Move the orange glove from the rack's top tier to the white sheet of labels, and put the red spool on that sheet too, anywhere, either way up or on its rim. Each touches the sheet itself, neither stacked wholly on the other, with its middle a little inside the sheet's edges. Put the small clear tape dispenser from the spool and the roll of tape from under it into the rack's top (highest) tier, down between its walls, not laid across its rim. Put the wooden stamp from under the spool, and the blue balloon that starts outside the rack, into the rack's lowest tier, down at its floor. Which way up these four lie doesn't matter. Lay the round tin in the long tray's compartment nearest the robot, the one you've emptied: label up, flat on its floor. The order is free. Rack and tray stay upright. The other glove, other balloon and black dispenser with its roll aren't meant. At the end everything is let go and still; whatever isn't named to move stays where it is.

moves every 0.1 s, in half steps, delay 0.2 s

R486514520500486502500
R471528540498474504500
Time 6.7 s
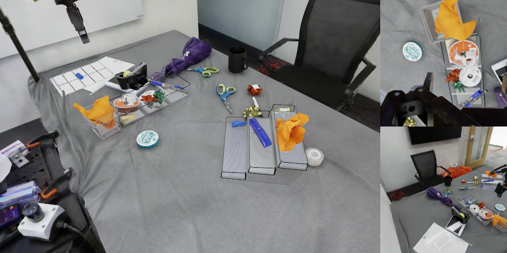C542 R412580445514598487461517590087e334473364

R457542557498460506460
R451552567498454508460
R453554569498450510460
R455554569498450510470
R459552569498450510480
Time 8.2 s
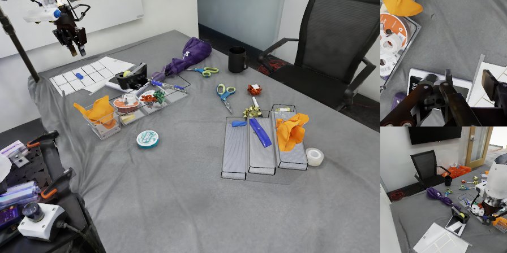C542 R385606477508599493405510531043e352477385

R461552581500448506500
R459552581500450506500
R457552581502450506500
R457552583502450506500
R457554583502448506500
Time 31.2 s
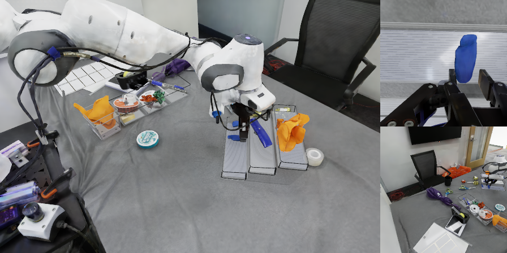C542 R537652403505600501518498598035e421549378

R472334494
R476342482496494498500
R484358470496490492500
R501400454494482482540
R517436440494476472540
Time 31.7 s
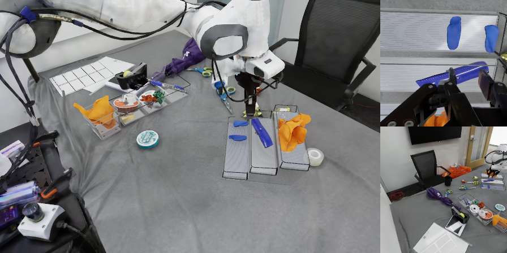C542 R541626403510599502517496598035e419535377

R531472432493472466540
R531494434493470466540
R517504448492474474530
R511504460494476478521
R506498470494478480511
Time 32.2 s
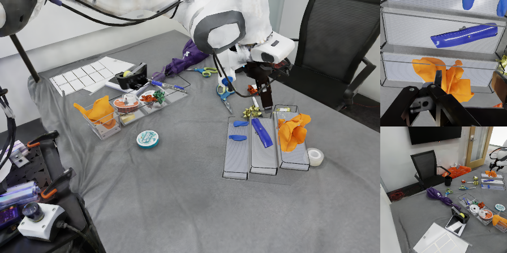C542 R552615392532595502505496600076e417525373

R504494474494480482500
R500494476494482484500
R496494480494482488500
R490496484496484492500
R490500486496486494500
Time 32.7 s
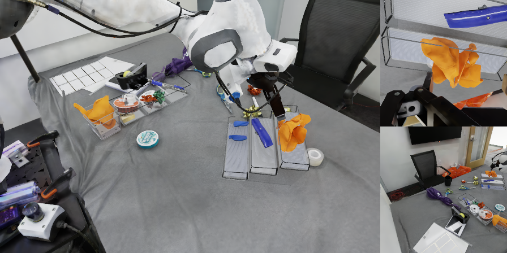C542 R557615388544590503497498600087e417524370

R490502488496486494500
R492506488496486492500
R492508488496488492500
R490510490496490496500
R488508494496490498500
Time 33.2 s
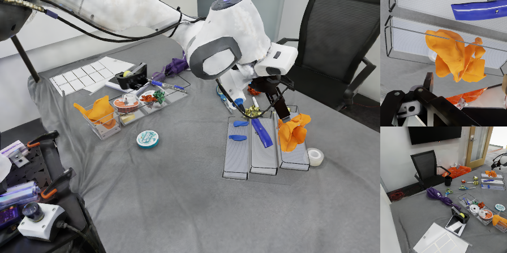C542 R559615386549587505494498600087e417524369

R486506498496490500500
R486506498496492500500
R486506498496492500500
R486506496496492500500
R488504496498494500500
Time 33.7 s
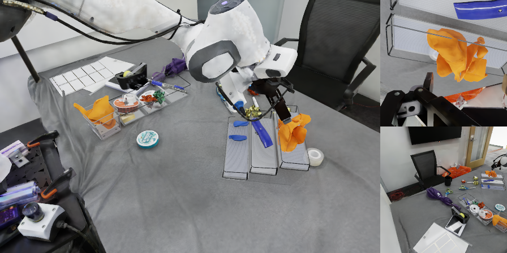C542 R559616385549587505492499600087e417524368

R488500496
R490496498
R492492500
R494492502
R496494500
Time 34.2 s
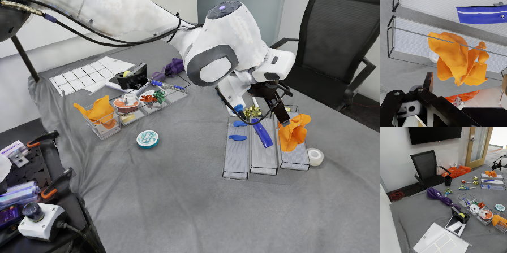C542 R558617385550587505489500599087e417524368

hold
hold
R502504498
R502504500
R504502500
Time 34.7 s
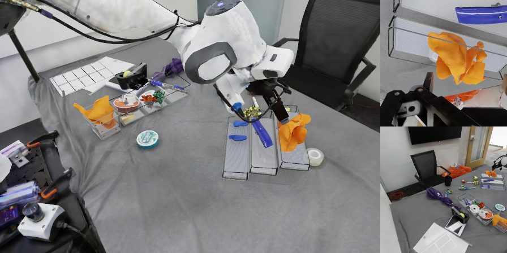C542 R557616385549587505489500599087e416523368

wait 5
R524524500500500496500
R544546499500502494500
R558560499500502492500
R566566499500502490500
R568566499500502490500
R564556501500502492500
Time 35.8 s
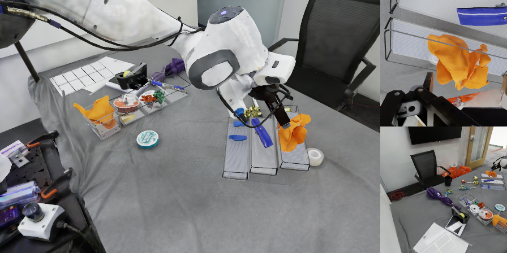C542 R560621385550587505490500599087e418528368

R558548503500500492500
R548538503
R540530505
R532520506
R526514508
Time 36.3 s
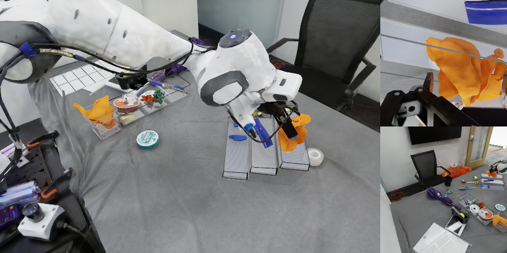C542 R567632384552585505491499600087e422544368

R520510508500498498460
R514506508500498498460
R512504506498498498460
R508506502498498500460
R506510502498498500460
